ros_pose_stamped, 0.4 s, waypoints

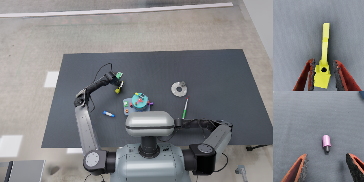R 217 -46 28, 2 80 -60, 100 -3 -1, 45. L 580 201 61, 22 -11 -97, -40 -92 1, 24. Camera 23 44 1189, 40 1 -92, -3 -100 -2
right_pose: {position: {x: 0.2166, y: -0.0462, z: 0.0282}, orientation: {x: -0.643, y: -0.621, z: -0.319, w: 0.313}}
right_gripper: {position: 0.0454}
left_pose: {position: {x: 0.5797, y: 0.2013, z: 0.0608}, orientation: {x: 0.972, y: -0.201, z: 0.120, w: 0.032}}
left_gripper: {position: 0.0235}

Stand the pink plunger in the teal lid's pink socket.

right_pose: {position: {x: 0.2201, y: -0.0193, z: 0.0099}, orientation: {x: -0.623, y: -0.645, z: -0.309, w: 0.318}}
right_gripper: {position: 0.0257}
left_gripper: {position: 0.0232}
